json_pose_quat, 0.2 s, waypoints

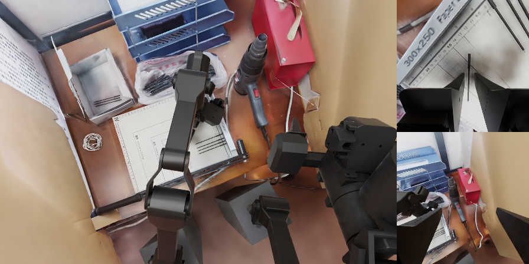R 137 -237 405, 70 -43 -57, -53 -85 -1, 86. L 346 -97 56, 0 1 -100, -64 77 1, 15. Camera 135 -10 809, 21 -10 -97, -46 -89 0
{"right": {"position": [0.137, -0.237, 0.405], "rotation": [0.123, 0.851, -0.248, 0.446], "gripper": 0.086}, "left": {"position": [0.346, -0.097, 0.056], "rotation": [0.002, -0.338, 0.941, 0.007], "gripper": 0.015}}

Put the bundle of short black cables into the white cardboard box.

{"right": {"position": [0.136, -0.239, 0.405], "rotation": [0.121, 0.854, -0.246, 0.441]}, "left": {"position": [0.345, -0.097, 0.053], "rotation": [0.002, -0.337, 0.941, 0.007], "gripper": 0.000}}
